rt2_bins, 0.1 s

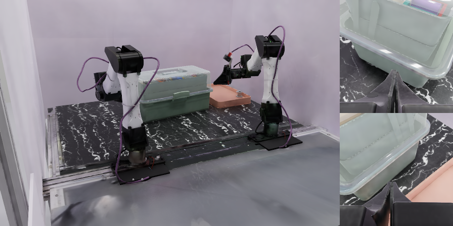R 452 -286 141, 60 78 -15, 79 -61 -2, 0. L 394 224 140, 57 -81 -12, -81 -58 3, 0. Camera -919 553 583, 86 -35 -37, -38 -93 0

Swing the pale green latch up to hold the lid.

0 127 131 128 128 128 127 255 128 126 128 127 129 129 255
